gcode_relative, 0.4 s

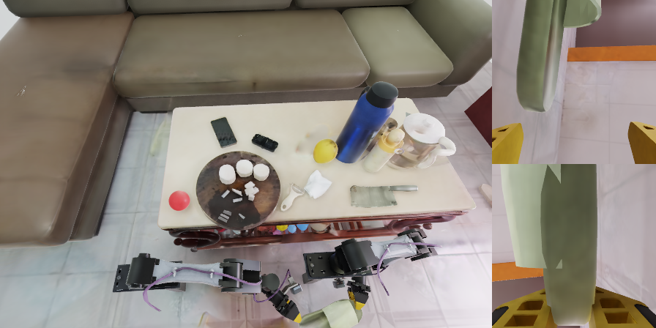R -124 -450 172, -93 33 -18, 17 -4 -98, 16. L -144 -191 200, -71 -68 -19, -18 -8 98, 71. Camera -107 -3 1290, 53 -3 -85, -6 -100 0

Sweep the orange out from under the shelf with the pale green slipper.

T1 G91 G1 X0.2 Y0.2 Z1.0 A0.2 B0.0 C-0.1 S0.5
T2 G91 G1 X0.0 Y0.0 Z0.0 A0.0 B0.0 C0.0 S72.2
